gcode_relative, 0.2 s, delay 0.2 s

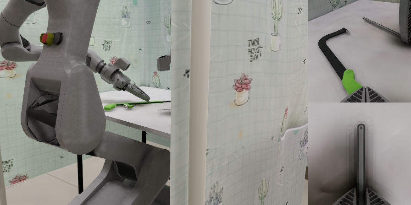R 392 -93 20, 0 0 -100, 59 81 0, 10. L 433 109 24, 29 -80 -52, -94 -34 -1, 0. Camera -610 -703 288, 79 58 -21, 59 -80 -1

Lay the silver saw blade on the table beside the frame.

T1 G91 G1 X0.4 Y0.2 Z0.4 A-0.1 B0.1 C0.0 S30.2
